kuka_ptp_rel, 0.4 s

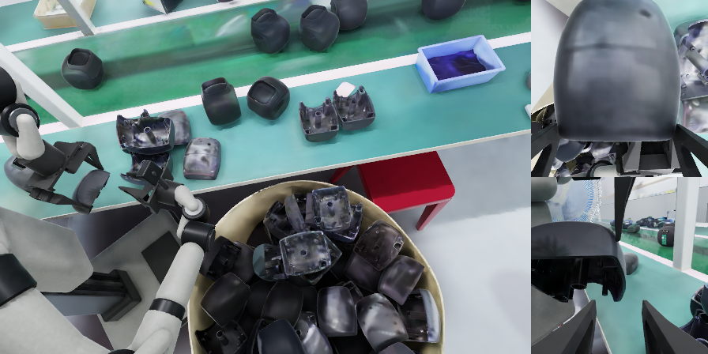R joints -26 61 -49 -114 55 -14 -88, 267 -25 138, -59 80 9, 80 60 -11, 36. L joints -100 49 -77 -133 -38 -61 -41, 207 -14 198, 4 -18 -98, 82 58 -7, 89. Camera 408 -480 752, 18 36 -92, 77 -63 -10

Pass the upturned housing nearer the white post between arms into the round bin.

R: PTP_REL {A1 0.03, A2 0.08, A3 0.02, A4 0.00, A5 0.00, A6 -0.01, A7 0.01}
R: GRIP(36.4)
L: PTP_REL {A1 -1.86, A2 0.94, A3 -0.44, A4 0.38, A5 0.07, A6 1.34, A7 3.16}
L: GRIP(48.1)
